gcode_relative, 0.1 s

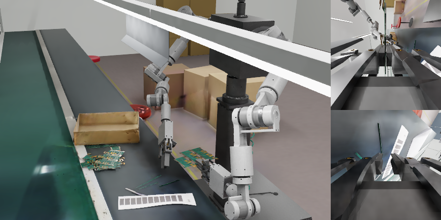R 397 189 76, 27 71 -65, -13 69 71, 18. L 325 397 172, 10 -100 0, -1 0 -100, 2. Camera 934 1677 917, -32 -88 -34, -94 34 0

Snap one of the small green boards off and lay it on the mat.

T1 G91 G1 X-7.5 Y-7.2 Z7.4 A-0.5 B2.5 C-1.3 S20.5
T2 G91 G1 X0.0 Y0.0 Z0.0 A0.0 B0.0 C0.0 S0.0
